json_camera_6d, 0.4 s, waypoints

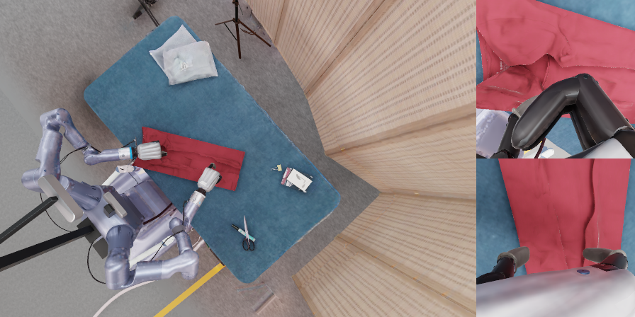R -131 84 1387, 2 -11 99, 34 -93 -11, 66, tips -11 88 135, -19 146 143, -22 84 85, -39 81 76, -54 84 60. L -402 -33 1398, 12 8 99, 99 1 -12, 9, tips 2 102 111, 21 119 138, 25 84 89, 39 86 72, 55 87 60. Camera 1499, 0 -5 -100
{"right": {"position": [-0.131, 0.084, 1.387], "rotation": [-0.940, -0.340, -0.021, 0.340, -0.934, -0.111], "gripper": 0.066, "thumb": [-0.011, 0.088, 0.135], "index": [-0.019, 0.146, 0.143], "middle": [-0.022, 0.084, 0.085], "ring": [-0.039, 0.081, 0.076], "little": [-0.054, 0.084, 0.060]}, "left": {"position": [-0.402, -0.033, 1.398], "rotation": [0.015, -0.997, 0.079, 0.993, 0.006, -0.120], "gripper": 0.009, "thumb": [0.002, 0.102, 0.111], "index": [0.021, 0.119, 0.138], "middle": [0.025, 0.084, 0.089], "ring": [0.039, 0.086, 0.072], "little": [0.055, 0.087, 0.060]}}

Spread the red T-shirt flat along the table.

{"right": {"position": [-0.155, 0.002, 1.424], "rotation": [-0.965, -0.263, 0.003, 0.263, -0.965, -0.019], "gripper": 0.063, "thumb": [-0.011, 0.087, 0.136], "index": [-0.019, 0.147, 0.143], "middle": [-0.022, 0.084, 0.085], "ring": [-0.039, 0.081, 0.076], "little": [-0.054, 0.084, 0.060]}, "left": {"position": [-0.348, 0.043, 1.437], "rotation": [0.163, -0.985, 0.052, 0.986, 0.163, -0.020], "gripper": 0.007, "thumb": [0.002, 0.102, 0.111], "index": [0.021, 0.119, 0.138], "middle": [0.025, 0.084, 0.089], "ring": [0.039, 0.086, 0.072], "little": [0.055, 0.087, 0.060]}}
